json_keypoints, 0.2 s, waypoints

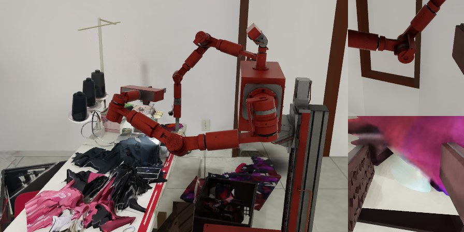R 419 -502 16, 0 1 -100, 12 -99 -1, 37. L 438 29 405, -30 -94 -14, 95 -30 -1, 62. Camera 124 1705 904, 13 -93 -34, -99 -14 0
{"right": {"points": [419.3, -502.5, 136.2, 415.9, -473.3, 16.5, 422.5, -529.8, 16.0]}, "left": {"points": [473.8, 142.5, 422.3, 477.6, 16.9, 404.9, 399.2, 41.3, 405.5]}}

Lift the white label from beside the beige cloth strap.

{"right": {"points": [420.6, -503.7, 136.3, 417.4, -474.5, 16.5, 424.0, -531.3, 16.1]}, "left": {"points": [473.4, 142.3, 424.9, 476.9, 16.8, 407.5, 399.1, 41.0, 407.9]}}
